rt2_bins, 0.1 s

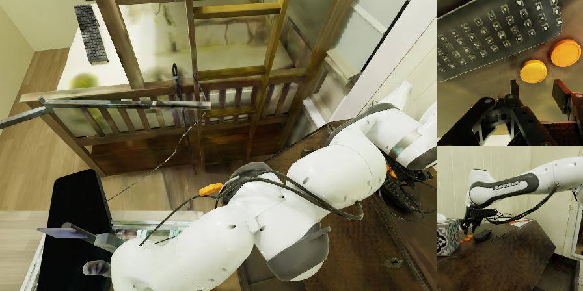R 769 352 288, 32 4 -95, -15 99 -1, 44. Camera 154 9 950, 0 56 -83, 100 0 0

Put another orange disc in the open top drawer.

0 128 128 126 128 128 128 127
